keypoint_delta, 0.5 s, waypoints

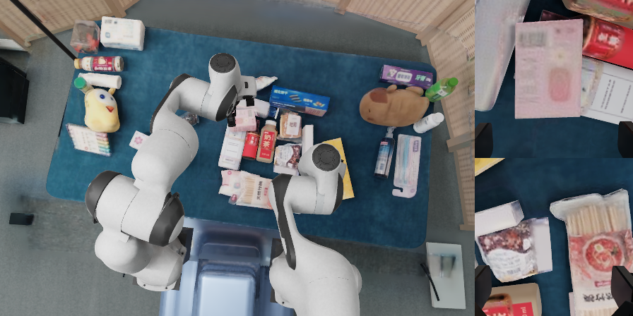R 212 1289 145, 0 100 0, -32 0 -95, 85. L -24 1345 363, 5 99 -14, 7 -15 -99, 85. Camera 1507, 0 99 15, 100 0 0

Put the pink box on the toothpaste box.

R500500499501500506499500497 L524499509501499496499501504
